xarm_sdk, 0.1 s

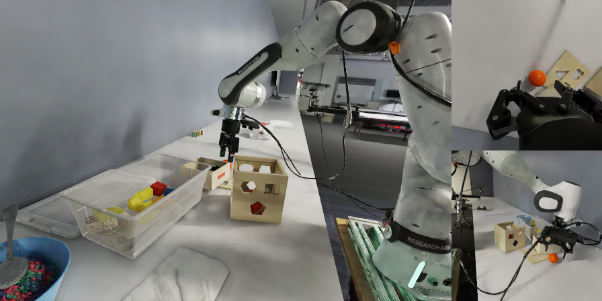R 574 -254 50, 3 14 -99, -60 80 9, 88. Camera 350 615 362, 24 -93 -29, -96 -28 8
arm.set_servo_cartesian([574.1, -253.7, 50.0, 174.6, 6.2, -143.6])
arm.set_gripper_position(850)

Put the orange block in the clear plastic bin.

arm.set_servo_cartesian([572.0, -250.9, 23.4, 175.2, 6.5, -142.9])
